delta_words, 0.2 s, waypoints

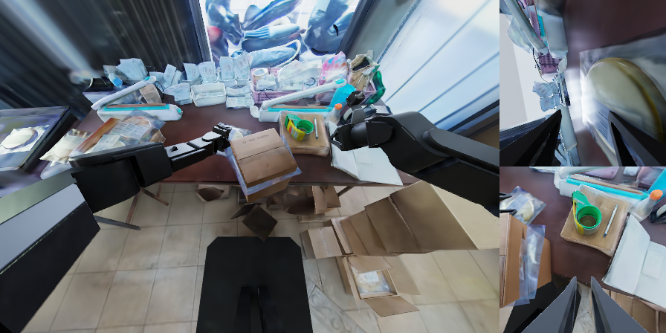R 267 357 306, -15 82 55, 97 0 26, 19. L -103 547 496, 41 47 78, -20 88 -42, 62. Base. Camera 596, 0 87 50, 100 0 0

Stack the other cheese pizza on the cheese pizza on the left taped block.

R right 0 open 1 L left 14 down 4 near 7 tipleft 1 open 1 B500500500
